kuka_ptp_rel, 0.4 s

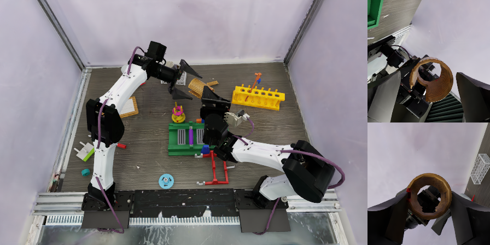R joints 50 77 36 41 61 90, 338 -99 269, 98 -18 -1, -1 -1 -100, 60. L joints -25 126 122 -51 56 -73, 382 -50 263, -6 -88 -46, 53 -42 74, 87. Camera -171 -29 950, 50 2 -87, -1 -100 -3

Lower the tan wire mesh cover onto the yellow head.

R: GRIP(45.8)
L: PTP_REL {A1 -0.06, A2 0.20, A3 -0.01, A4 0.12, A5 -0.06, A6 -0.06}
L: GRIP(83.5)
